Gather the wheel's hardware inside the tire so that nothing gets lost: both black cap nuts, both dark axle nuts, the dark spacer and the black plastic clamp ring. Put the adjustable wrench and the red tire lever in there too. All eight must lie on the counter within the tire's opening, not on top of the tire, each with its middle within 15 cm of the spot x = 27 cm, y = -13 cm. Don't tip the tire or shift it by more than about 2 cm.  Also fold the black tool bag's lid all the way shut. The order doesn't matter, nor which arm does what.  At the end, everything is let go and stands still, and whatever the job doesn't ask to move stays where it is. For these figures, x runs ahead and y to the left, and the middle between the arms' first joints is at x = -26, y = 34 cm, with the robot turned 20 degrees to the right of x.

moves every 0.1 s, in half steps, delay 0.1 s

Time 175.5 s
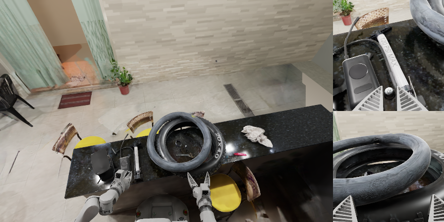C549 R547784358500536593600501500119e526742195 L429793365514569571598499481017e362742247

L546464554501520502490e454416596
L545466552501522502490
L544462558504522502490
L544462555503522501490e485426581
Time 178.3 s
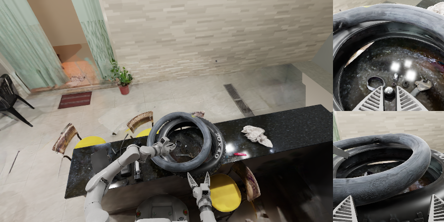C549 R547784358500536593600501500119e526742195 L514786410555565552569499428017e395739328

L567534505496492505490e567498531
L570534503495492503490e569492530
L566526510497492502490
L564532514495490503490
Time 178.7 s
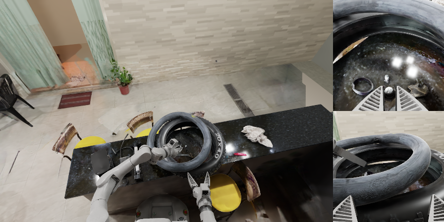C549 R547784358500536593600501500119e526742195 L526794411550569553573499432017e409740333

L562538512496490505490
L559538515498490504490
L554544518
L547550525
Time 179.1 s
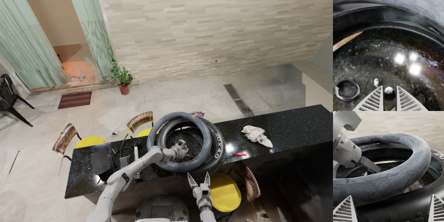C549 R547784358500536593600501500119e526742195 L536802413546571554576500435017e420740335

L538548523
L525526517
L517522515
L515526516
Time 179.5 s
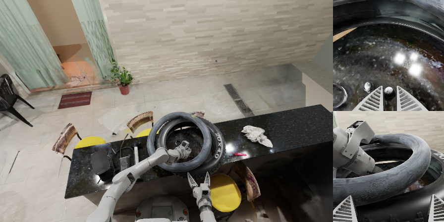C549 R547784358500536593600501500119e526742195 L541810416546571554576500436017e427739336

L512526516
L511518514
L509514513
L508512512
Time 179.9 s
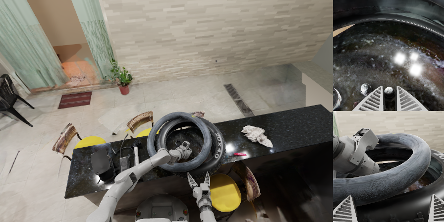C549 R547784358500536593600501500119e526742195 L543815419546571554577499436017e430739336

L506510510
L505508508
L505506508
L505506508
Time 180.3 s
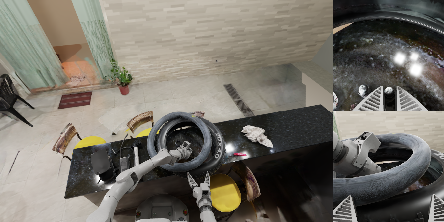C549 R547784358500536593600501500119e526742195 L544817420546571554577499436017e432738336

L505506508
L503504505500500500514
L500500504500500500510
L502498503501500502510
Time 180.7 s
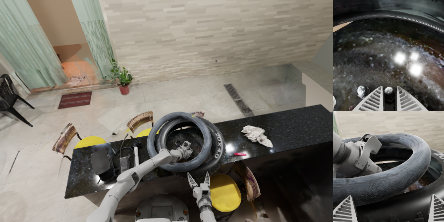C549 R547784358500536593600501500119e526742195 L545818420546571554577499436025e433738336

hold
hold
L495500503
L495500503
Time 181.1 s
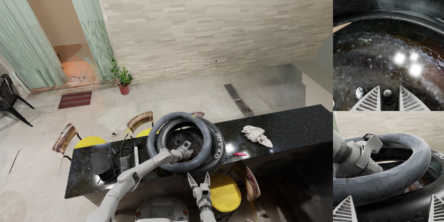C549 R547784358500536593600501500119e526742195 L545818420546571554577499436026e434737336

hold
hold
hold
hold
R519498504497502499460 L495482492
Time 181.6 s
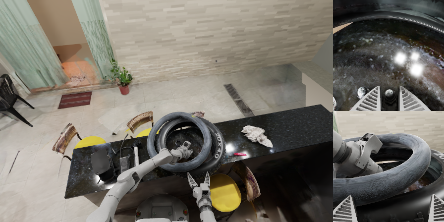C549 R548784358500537593600501500110e527744196 L544817420545571554577501436026e432738336

R539496509496504500460 L487462483
R552492514496506500469 L478448473
R561490518494508502495e522560538 L471446469
R556490517494508502500e530560540 L472450471
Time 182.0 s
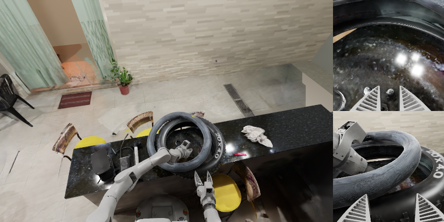C549 R558784359503541591600501496070e528750201 L541807417545571555577501436026e427739336

R552488519496506500500 L466454472
R558490520496506500500 L458454472499502498500
R561490521496508500500 L452454473499504498500
R540492517498506501500 L467472481
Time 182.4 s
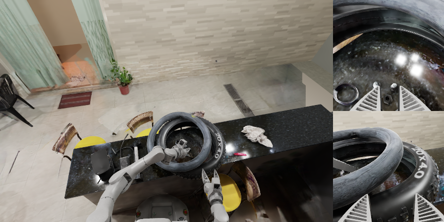C549 R571783362509545589599500490070e535764212 L532797412546570554576501435026e418740335

R541492519497504502500e540548555 L460474485497504499500
R557498518494506502500e558554572 L449468480
R569498520493508500500 L435464484500504500500
R540498515496504500500 L461482487
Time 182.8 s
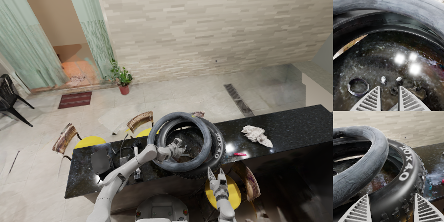C549 R582783365512549586599501485070e542773225 L523790410547570553574500433026e408738334

R541498519496506500500 L459482488500504500500e450472499
R557502518494508502500e554528574 L452474483e434460497
R571500521492510503500e569524582 L434458497502502499500
R573504522489514502500 L433460495502504499500
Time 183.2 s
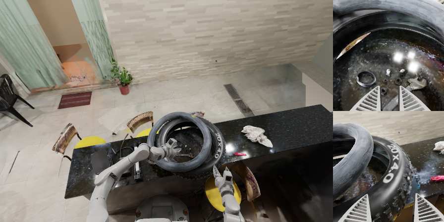C549 R592784368516553583598502480070e554777238 L513785407549570552572501431026e397734332

R574504524488518503500 L435462487499506498500
R586508519485520502500e621470544 L437468483499506498500e431452480
R593510519482520502500e608468554 L438466485e428444477
R597506521485522502500e595464556 L434458492502504499500
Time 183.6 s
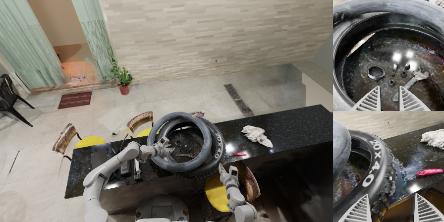C549 R604786370522561576595503469070e569775247 L502779404551570550570500428026e387728329

R586504523488520503500 L435458491
R575508521486518504500 L460480492
R573510522486518504500e583438516 L488494493e481470493
R571508521488518503500e590418492 L505498492e488470500
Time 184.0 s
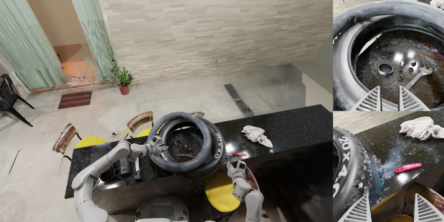C549 R621788375530570565589503455070e585766254 L493775403551570549569501427026e378721325

R548510508491510501500 L503488501
R538512504491508501500 L504492500
R533512507492508503500e539454501 L506498494
R534510509494508502500 L504500495e494480499
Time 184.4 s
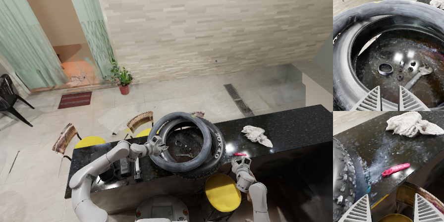C549 R628790377533573560587502450070e595757254 L493774403552570550569501427026e378718325

R525510506494506502500 Le493478500
R519508504494506502500e527458497 L499490506
R519504504496506500500e528452492
R515506502
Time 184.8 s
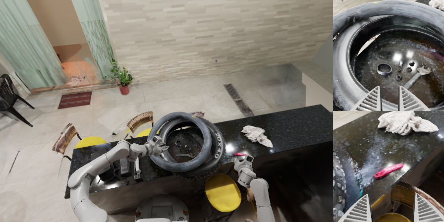C549 R632791378535575556585501447070e600750255 L494774403552570550569500427026e377717325

R512506500498502501500
R513504501498504501500e517466494
R513504501e522456493 Le496484500
R512508500496502500500 Le496482500
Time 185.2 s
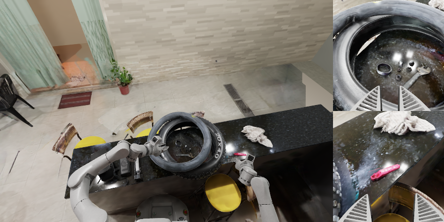C549 R634792379535576555584501445070e603744254 L494775402552570549569500427026e377716325

R506508498 L498494504
hold
hold
hold
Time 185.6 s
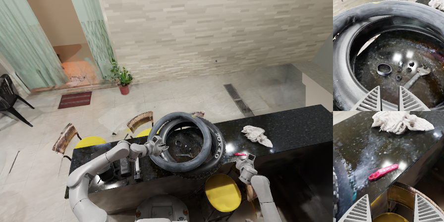C549 R635792379535577554583500445070e604741254 L494774403552570550569500427026e377715325

hold
hold
hold
hold
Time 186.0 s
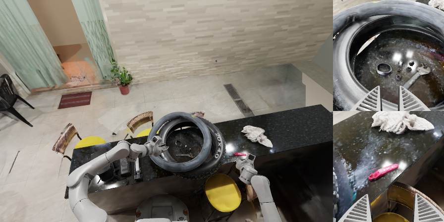C549 R635792378535577553583500445070e604741255 L494774403552570549569500427026e377714325

hold
R503510512498504501508
R506520525498506501508
R512518542498508501506
R513518551499510503500e518454548
R515516557499512503500e518446555
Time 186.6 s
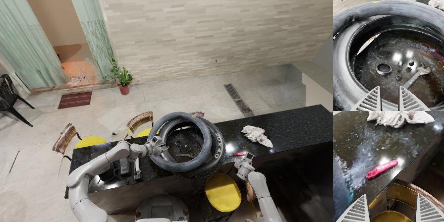C549 R637800385536580548579501439077e606736262 L494774403552570549569500427026e377714325

R514526552496510500500
R510504539
R510486534503504498500
R503502527
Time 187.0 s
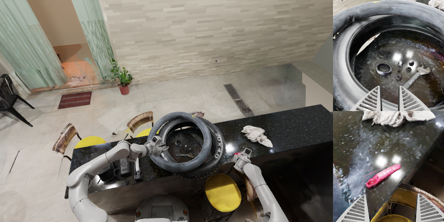C549 R638804390538581545576500436077e608729269 L494774403552570549569500427026e377714325

R504502526501502502500
R503496524501502502500
R504496521e498498520
R504496521502502499500e497508518
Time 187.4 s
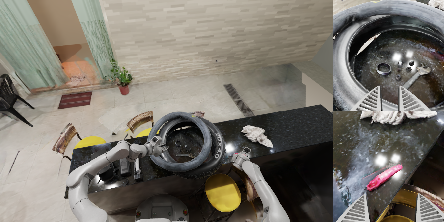C549 R639807392538582543575499434077e609726273 L494774403552570549569500427026e377714325

R504486528
R503482531504504500500
R502490529
R502480537506502501500
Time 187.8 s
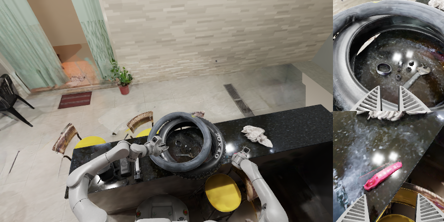C549 R640810394539582541574498433077e608728276 L494774403552570549569500427026e377714325

R504478536506502501500e491534523
R501478528e486544516
R493494519
R497502514501502502500
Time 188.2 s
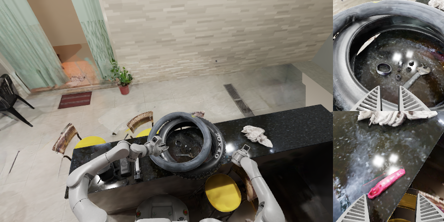C549 R640809398540582541573500431077e606734280 L494774403552570549569500427026e377714325

R500502514
R500494519e487530520
R500494514e488526515
R495500508
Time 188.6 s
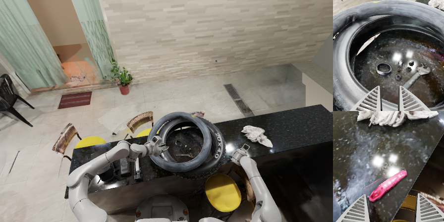C549 R640809399540582541572500431077e605737282 L494774403552570549569500427026e377714325

R499496506
R500494504
R499496503
hold
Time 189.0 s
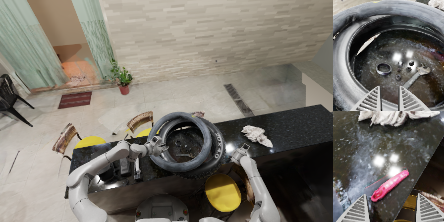C549 R641809400540582541572500431077e604739283 L494774403552570549569500427026e377714325

hold
R506504510
R515510519
R519516530
R521518537
R515518531
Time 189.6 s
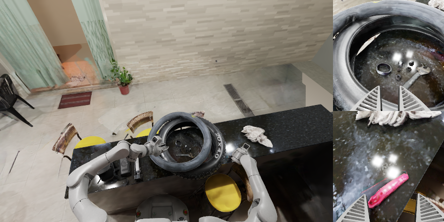C549 R645814403540582541572499431077e602741286 L494774403552570549569500427026e377714325

R511516524
R508516516
R506514513
R502512511
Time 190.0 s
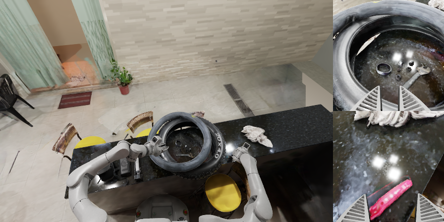C549 R647817407540582541572500431077e600744291 L494774403552570549569500427026e377714325

R501510509
R502508506
R502506506
R500504504
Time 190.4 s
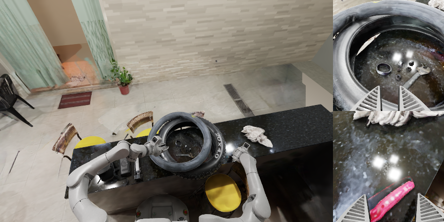C549 R648819408540582541572500431077e599744292 L494774403552570549569500427026e377714325

R499504503
R499502503499500503460
R498502501499500503460
R499498503501500502460
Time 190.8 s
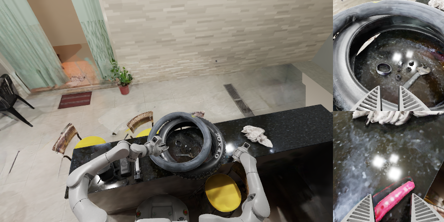C549 R648819408540582541572500431033e599745293 L494774403552570549569500427026e377714325

R498500501500500500467
R498502501500500500473
R497502499500500500483
R497504499500500500484
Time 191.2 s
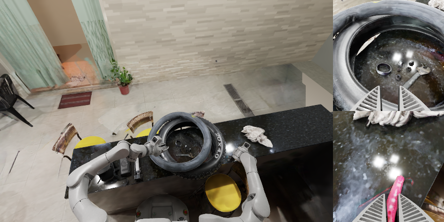C549 R648818408540582541572500431017e599744293 L494774403552570549569500427026e377714325

R499504498500500500484
R497498495
R492490491
R487476483
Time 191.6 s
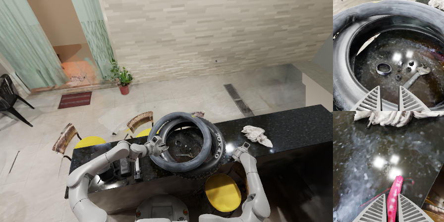C549 R647818408539582542572500431015e600744291 L494774403552570549569500427026e377714325

R483462477500502500486
R483442473499500498486
R481428470499500498486
R492454479
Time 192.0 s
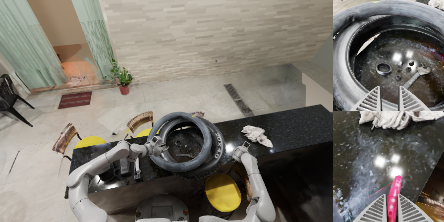C549 R642806404539582542572502431015e602740287 L494774403552570549569500427026e377714325

R501490487e500500496
R502502496e495510503
R499504498
R502502496
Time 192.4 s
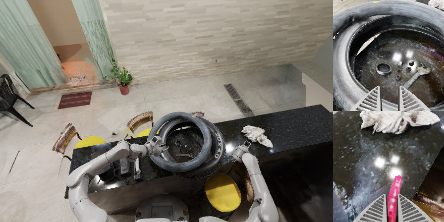C549 R642805403539582542572501431015e604739286 L494774403552570549569500427026e377714325

R505500497
hold
hold
hold
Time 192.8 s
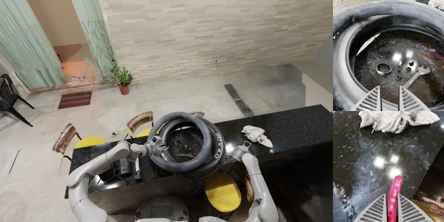C549 R642804402540582541572501430015e604738286 L494774403552570549569500427026e377714325

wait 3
R488486510500494500490
R475472523500488500490
R456448542502478499490
R444432557504472500490
R433416566506468498490
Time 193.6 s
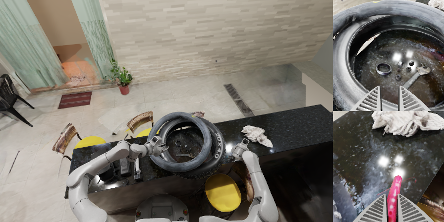C549 R634796409533582547582499442000e603736291 L494774403552570549569500427026e377714325

R431410570506468498500
R423408573507466500500
R420406572507464500500
R500500500500500500500
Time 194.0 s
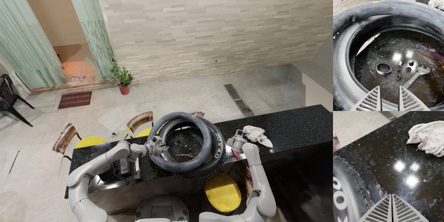C549 R622782420524580554591500460000e602733297 L494774403552570549569500427026e377714325

R500500500500500500500
R492508498496494498500
R483484513503494501500
R496494505
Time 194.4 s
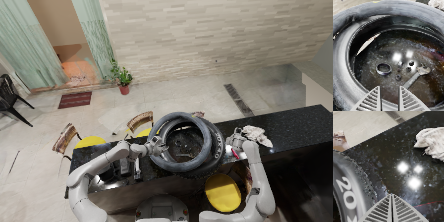C549 R622783419524581554592499460000e602733299 L494774403552570549569500427026e377714325

R495498503
R495498503
R495496503
R497496502
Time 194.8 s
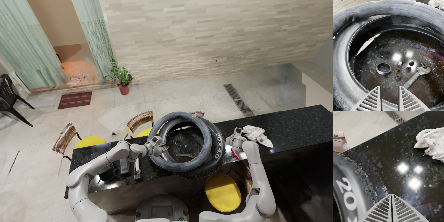C549 R622783420524580554592499460000e602733299 L494774403552570549569500427026e377714325

R497498502
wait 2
R508506479495500503540
R520514457492500505540
R535528440488500503540
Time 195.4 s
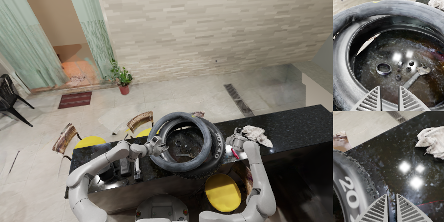C549 R623784415522582552592501461039e603731296 L494774403552570549569500427026e377714325

R537540431486500504527
R528534447489502502518
R529536448489502502508
R524538452490500504500
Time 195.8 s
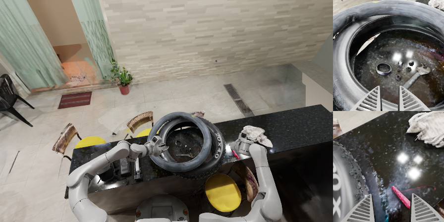C549 R628790406519586547592501460060e606728291 L494774403552570549569500427026e377714325

R527536452490500504500
R523534457491502501500e498518489
R521530465493502500500e493526497
R509542466491500501500
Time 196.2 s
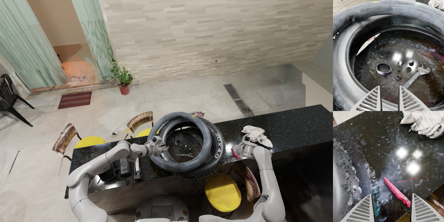C549 R631794400518588544592501460060e606728288 L494774403552570549569500427026e377714325

R509530473494500502500
R510518479
R510514482
R509516485494500499500e496512505
